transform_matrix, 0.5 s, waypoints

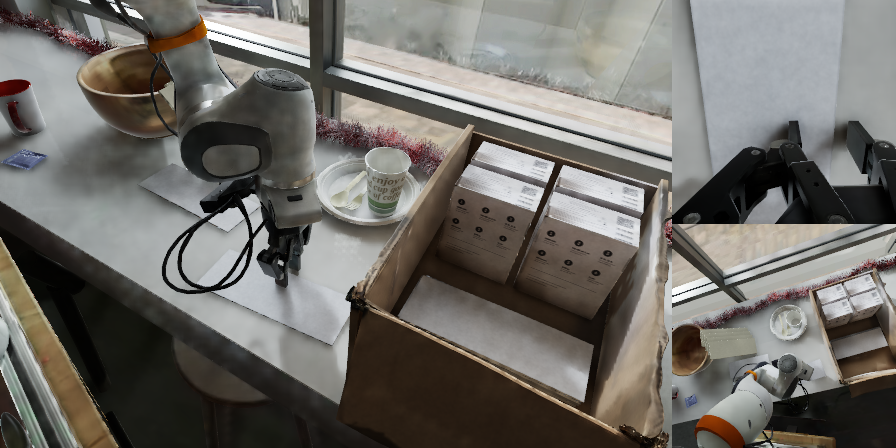R 440 -118 14, -5 -2 -100, 93 35 -5, 40. Camera 134 -542 603, 52 53 -68, 73 -69 2
matrix: -0.355 0.934 -0.051 0.440 0.935 0.354 -0.018 -0.118 0.001 -0.054 -0.999 0.014; gripper: 0.040

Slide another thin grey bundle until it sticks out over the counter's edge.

matrix: -0.364 0.929 -0.069 0.407 0.931 0.363 -0.022 -0.134 0.005 -0.072 -0.997 0.016
